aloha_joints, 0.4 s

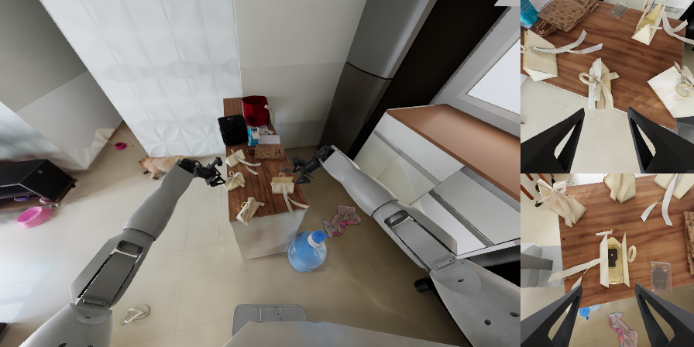R joints -45 -27 44 59 6 -10 75, 712 -136 129, 2 58 -81, 100 -1 1, 79. L joints 31 36 -28 -67 1 24 62, 710 279 122, 32 -56 -76, -87 -49 0, 67. Torso joints -100. Base. Camera 158 58 787, 66 0 -75, 0 -100 0
[0.543, 0.630, -0.490, -1.172, 0.017, 0.424, 1.074, 0.74, -0.779, -0.475, 0.768, 1.022, 0.110, -0.181, 1.301, 0.88, -0.100, 0.000, 0.000, 0.000]

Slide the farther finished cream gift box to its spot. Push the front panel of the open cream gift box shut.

[0.543, 0.630, -0.489, -1.172, 0.017, 0.424, 1.074, 0.74, -0.779, -0.475, 0.768, 1.022, 0.110, -0.180, 1.301, 0.88, -0.100, 0.020, 0.000, 0.000]
